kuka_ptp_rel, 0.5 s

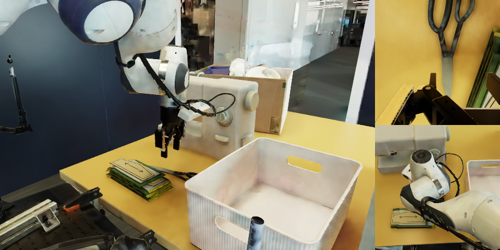R joints -40 52 54 -108 -52 130 -67, 606 121 90, -2 6 -100, -96 -29 0, 67. Camera 73 -566 493, 63 70 -33, 75 -66 0

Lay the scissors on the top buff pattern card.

PTP_REL {A1 2.03, A2 0.77, A3 -1.61, A4 1.56, A5 -0.80, A6 -0.01, A7 0.15}
GRIP(67.1)
